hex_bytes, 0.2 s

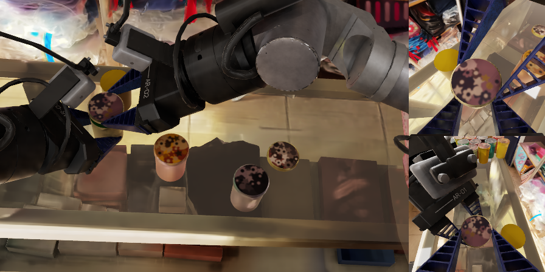R -80 639 405, -81 59 3, 4 0 100, 48. L -88 696 403, 59 60 54, 67 1 -74, 42. Camera 738, 7 87 49, 100 -8 0

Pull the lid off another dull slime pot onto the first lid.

77A80A693800800800F3680D8027FC800800800FFF
